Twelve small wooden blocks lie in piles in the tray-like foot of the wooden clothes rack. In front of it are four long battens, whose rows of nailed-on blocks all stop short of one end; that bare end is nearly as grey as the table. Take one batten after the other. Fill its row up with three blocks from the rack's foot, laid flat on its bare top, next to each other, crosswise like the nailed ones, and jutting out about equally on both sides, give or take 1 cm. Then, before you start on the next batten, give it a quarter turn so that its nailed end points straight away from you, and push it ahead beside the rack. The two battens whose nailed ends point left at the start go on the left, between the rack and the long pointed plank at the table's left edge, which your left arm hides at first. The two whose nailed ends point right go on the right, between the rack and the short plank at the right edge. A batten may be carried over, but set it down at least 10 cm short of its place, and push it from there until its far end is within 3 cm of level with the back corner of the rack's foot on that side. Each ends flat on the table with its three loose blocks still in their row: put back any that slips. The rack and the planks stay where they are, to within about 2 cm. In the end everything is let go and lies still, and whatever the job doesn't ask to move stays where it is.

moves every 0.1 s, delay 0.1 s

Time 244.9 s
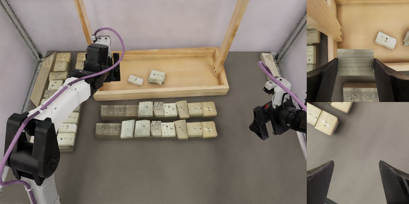C559 R584671336464572559586501551080 L454682393507562578600497494063

L514487471505534500490
L516482471507535499490
L516482470507536499490
L516484469507536499490
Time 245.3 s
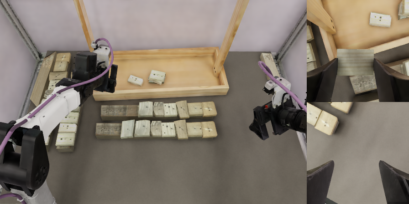C559 R584671336464572559586501551080 L454683384526564572595497468063

L515492468505536499490
L516501465502536499490
L516507462500536499490
L516511458498536499490
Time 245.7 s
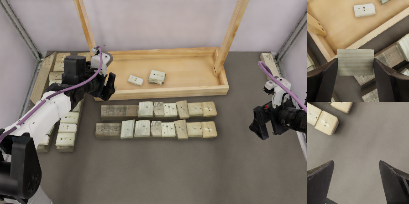C559 R584671336464572559586501551080 L455683377545563563582499443063

L515509455498536499490
L515505454498537498490
L514500453499537497490
L514496451500537497490
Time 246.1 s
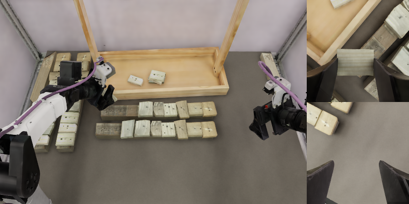C559 R584671336464572559586501551080 L456688368561566543560498420063

L514493452500536496490
L514489453501536496490
L514486455501536495490
L514486455501536494490
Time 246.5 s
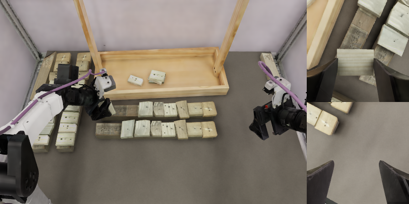C559 R584671336464572559586501551080 L457688358569568523534498406063

L513496454500535494490
L513508451497535494490
L512523458495527493490
L511528467495519493490
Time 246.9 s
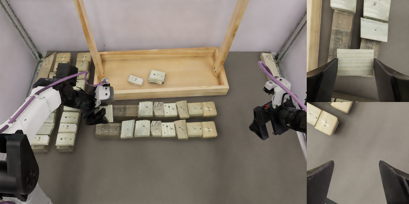C559 R584671336464572559586501551080 L458688351572569506508500400063

L510522477496512492490
L512520480496507492490
L513519483496505492490
L515519485496503493490
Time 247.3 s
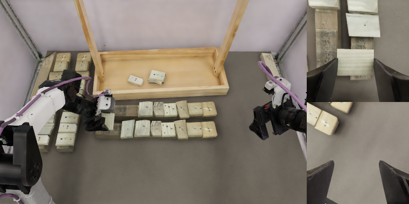C559 R584671336464572559586501551080 L458695347573569497496500400063

L515517486496503493490
L516513488496502493490
L516511487495502493490
L517510486495502493490
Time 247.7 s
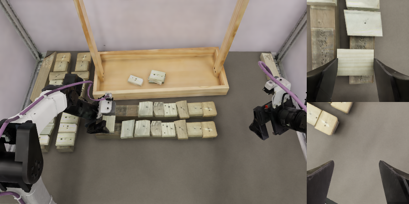C559 R584671336464572559586501551080 L458700348573569498496501400063

L518511484494502493490
L520512483493502493490
L519509482493502493490
L517507483493502493490
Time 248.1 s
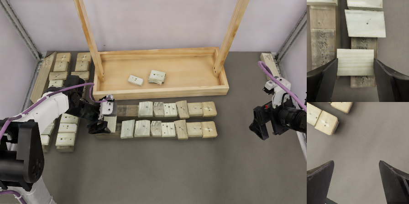C559 R584671336464572559586501551080 L460702348573568499496502400063

L515504482493502493490
L514503482493501493490
L514503481492501493490
L514503481492502493490
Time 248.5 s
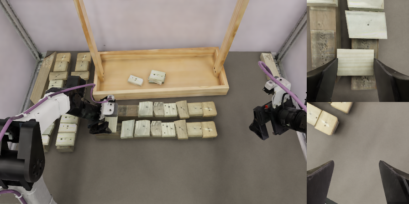C559 R584671336464572559586501551080 L460703348573568499496503400063

L513501484493502494490
L510500488495501495490
L506500491496501497490
L502500494497500498490
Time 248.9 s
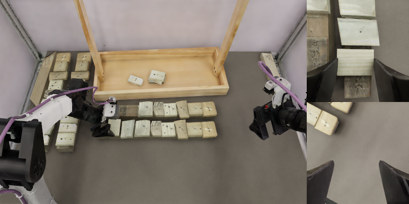C559 R584671336464572559586501551080 L463703344576564494494497400063

L500499498
hold
hold
hold
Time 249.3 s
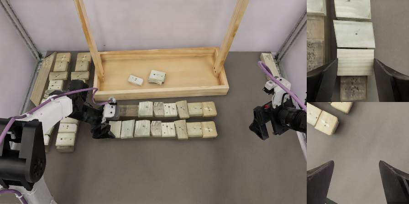C559 R584671336464572559586501551080 L464703343577563493494496400063

hold
hold
hold
L499500501
L499500501
L499500501
hold
L499500502
L499500501
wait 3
L499500501500500501522
L499500501500500501522
L499500501500500501521
hold
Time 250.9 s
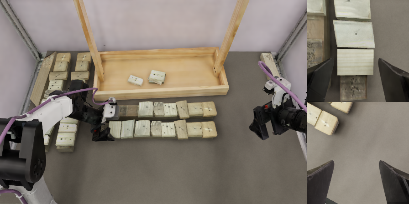C559 R584671336464572559586501551080 L464703343577563493494496400084

hold
hold
L499500502
L499490504504500500500
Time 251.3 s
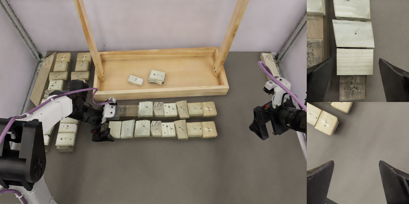C559 R584671336464572559586501551080 L463703343577563493494496400084

L500480506507500500500
L500473505507500499500
L500465505506500499500
L502458509504497500500
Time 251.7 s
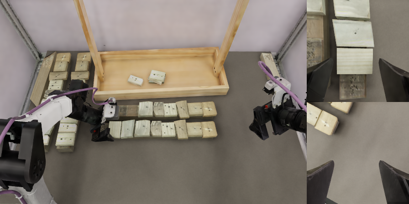C559 R584671336464572559586501551080 L463701343577564494494497400084

L503455513500494500500
L506463523498486501500
L509471530498479501500
L512481536498474502500
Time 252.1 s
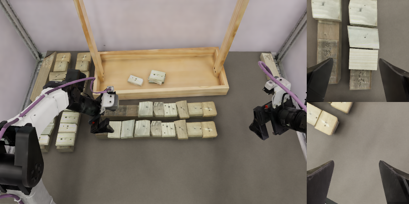C559 R584671336464572559586501551080 L464692348576564499501496400084

L514484545501471502500
L514484552504470501500
L513484558505468501500
L513484561506468500500
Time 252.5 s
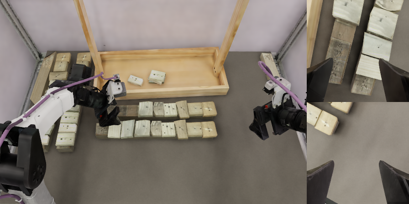C559 R584671336464572559586501551080 L467691358571568516529492405084

L513487562505467500500
L513492561504467500500
L512493560504467501500
L512491560505467501500
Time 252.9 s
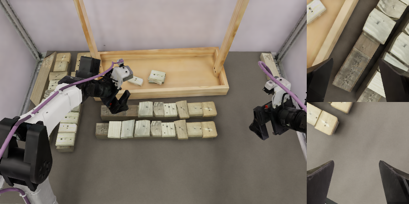C559 R584671336464572559586501551080 L471691372562571534555492417084

L511489560505467500500
L511488560506467500500
L510488559505467500500
L510490557505467500500
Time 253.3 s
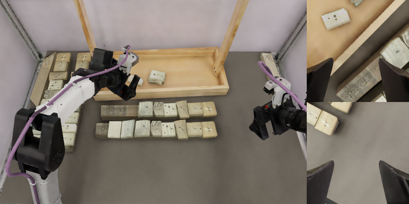C559 R584671336464572559586501551080 L474691385549573548574494433084

L508493551504470500500
L505495538503475500500
L502501529502480500500
L501503523502485500500
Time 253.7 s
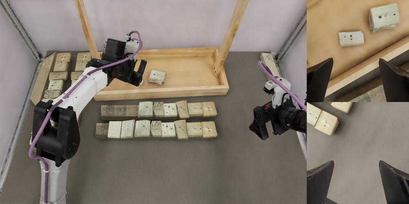C559 R584671336464572559586501551080 L477692399534573560589496454084

L502502522503488500500
L503501520504490499500
L504498517504492499500
L505497514505494499500
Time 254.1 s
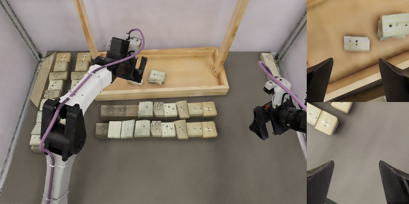C559 R584671336464572559586501551080 L476695402529574561592496462084

L505496514505496499500
L506497513505498499500
L506498514506498499500
L506498513506498499500
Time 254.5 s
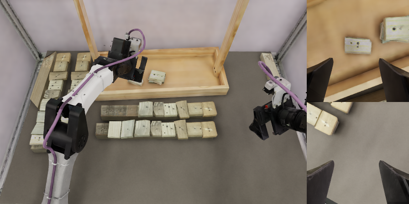C559 R584671336464572559586501551080 L476698404527574561593496464084

L505495512506498499500
L505492512506498499500
L505491512507498499500
L505490512507498499500
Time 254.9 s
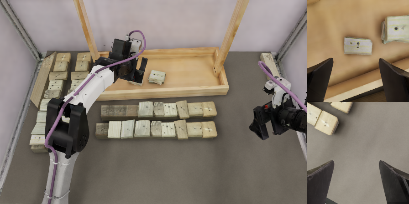C559 R584671336464572559586501551080 L476699404526575561593496465084

L506489512507499499500
L506490511506499498500
L505491510506499498500
L503493507504500499500
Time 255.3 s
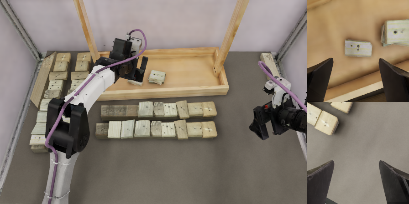C559 R584671336464572559586501551080 L477698405526573563594496465084

L501497504
hold
hold
hold
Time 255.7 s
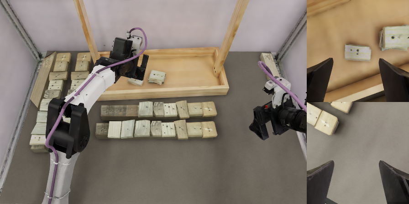C559 R584671336464572559586501551080 L478696407527571565594497466084

hold
L501503501498501501500
L501505502496501501500
L502509502494502502500
L502516498490503504500
L501520494488504504500
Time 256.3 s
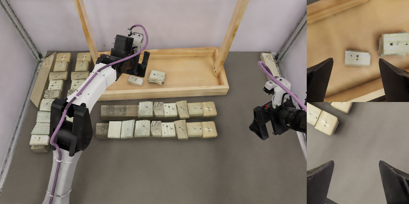C559 R584671336464572559586501551080 L479695411527570567594497466084

L500522491487505505500
L498526486487505505500
L497528484488505504500
L497530484490504503500
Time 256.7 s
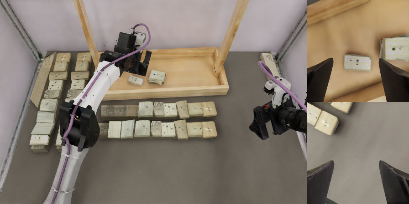C559 R584671336464572559586501551080 L480699413526574563593497465084

L498527487492503502500
L498523490494503502500
L499523492495503501500
L499523493495503501500
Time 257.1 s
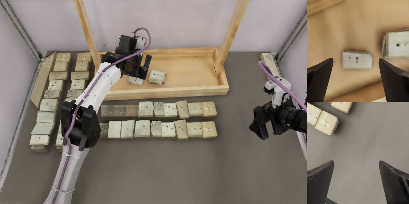C559 R584671336464572559586501551080 L480703411525576559593497464084

L499525492495503501500
L499523493496503501500
L499523493496503501500
L499520494497503501500
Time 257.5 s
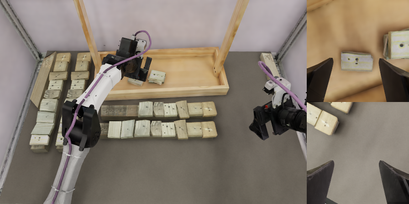C559 R584671336464572559586501551080 L480708411525578558593497464084

L499516495498502500500
L499515494497502501500
L499511493497502501500
L499505495498502500500
